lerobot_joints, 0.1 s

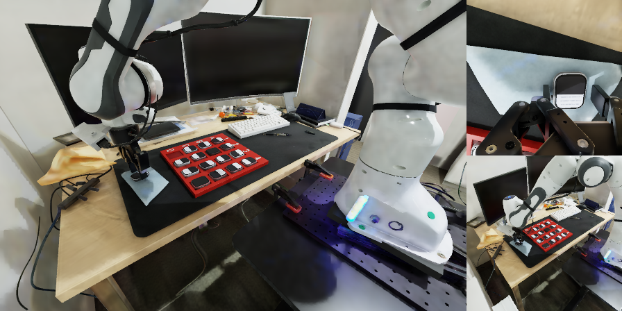R joints 46 40 -13 -102 12 140 107, 541 364 21, -1 0 -100, 99 14 -1, 56. Camera -3 475 368, 61 -60 -52, -70 -72 1
{"j1.pos": 45.7, "j2.pos": 39.9, "j3.pos": -13.0, "j4.pos": -101.9, "j5.pos": 12.2, "j6.pos": 139.6, "j7.pos": 106.8, "grip.pos": 63}

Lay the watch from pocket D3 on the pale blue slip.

{"j1.pos": 45.9, "j2.pos": 38.8, "j3.pos": -13.3, "j4.pos": -102.3, "j5.pos": 11.9, "j6.pos": 138.9, "j7.pos": 107.0, "grip.pos": 63}
